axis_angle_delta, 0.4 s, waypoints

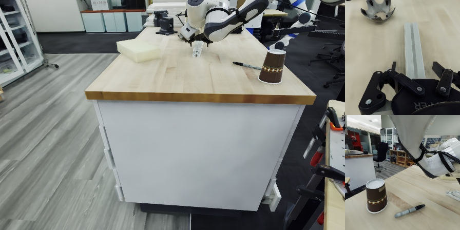R 793 -391 21, 25 -65 -72, -93 -36 0, 88. Camera 276 635 332, 47 -67 -57, -83 -56 -2

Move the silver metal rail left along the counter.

position: 0.2 -0.1 0.0; rotation: -0.73 -0.46 -0.51 0.9; gripper: 8.8
